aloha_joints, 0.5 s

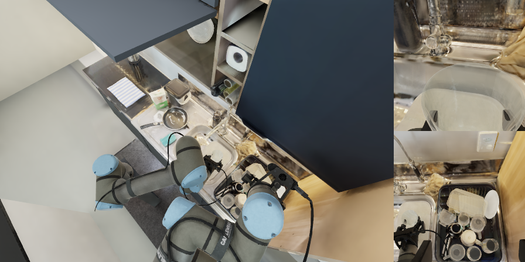R joints -73 -53 -110 -78 83 16, 373 -321 639, 51 1 -86, -1 -100 -1, 88. L joints -122 -162 -112 57 128 -26, 530 -32 62, 87 18 -46, 21 -98 1, 70. Camera 114 -256 1300, 33 33 -88, 71 -70 0
[-2.123, -2.830, -1.962, 0.988, 2.226, -0.447, 0.79, -1.267, -0.931, -1.923, -1.363, 1.446, 0.274, 1.00]

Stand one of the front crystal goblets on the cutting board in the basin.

[-2.122, -2.860, -1.941, 0.998, 2.226, -0.449, 0.34, -1.267, -0.931, -1.923, -1.363, 1.446, 0.274, 1.00]
